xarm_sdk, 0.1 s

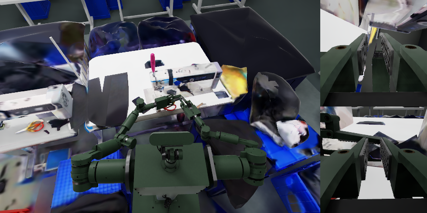R 612 -149 75, 91 37 -19, 38 -92 0, 16. L 638 -136 60, 38 -92 -11, 20 -3 98, 20. Camera -188 42 1182, 55 -1 -83, -3 -100 -1
right.set_servo_cartesian([612.1, -148.6, 75.4, -179.9, -79.1, 22.3])
right.set_gripper_position(162)
left.set_servo_cartesian([637.7, -135.6, 60.4, 96.2, 10.2, 23.8])
left.set_gripper_position(198)

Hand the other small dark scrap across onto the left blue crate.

right.set_servo_cartesian([612.1, -148.7, 75.4, -179.7, -79.1, 22.1])
right.set_gripper_position(135)
left.set_servo_cartesian([638.1, -135.6, 60.6, 96.2, 10.1, 23.8])
left.set_gripper_position(149)
